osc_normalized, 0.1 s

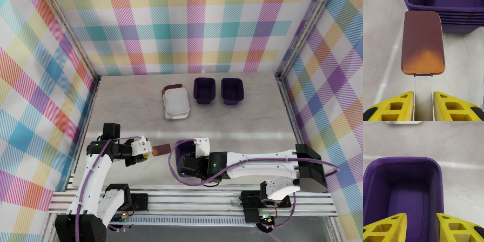R 158 -19 153, 66 13 -74, 13 -99 -6, 27. L 175 205 143, 25 -59 -77, -97 -22 -14, 16. Camera -159 26 947, 52 2 -85, -1 -100 -4

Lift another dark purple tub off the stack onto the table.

[0.003, -0.002, 0.003, 0.001, -0.001, -0.004, 0.44, 0.000, 0.000, 0.000, 0.000, 0.000, 0.000, 1.00]
